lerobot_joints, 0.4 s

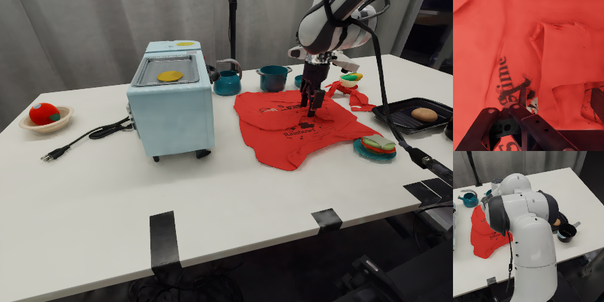R joints -22 46 12 -93 -13 138 -74, 676 -133 16, 0 -1 -100, -94 33 -1, 71. Camera 137 378 391, 73 -28 -62, -38 -93 -3
{"j1.pos": -21.8, "j2.pos": 46.1, "j3.pos": 12.4, "j4.pos": -92.6, "j5.pos": -13.4, "j6.pos": 138.3, "j7.pos": -73.7, "grip.pos": 81}

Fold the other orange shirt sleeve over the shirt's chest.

{"j1.pos": -22.3, "j2.pos": 46.0, "j3.pos": 13.1, "j4.pos": -92.5, "j5.pos": -13.4, "j6.pos": 137.7, "j7.pos": -74.0, "grip.pos": 81}
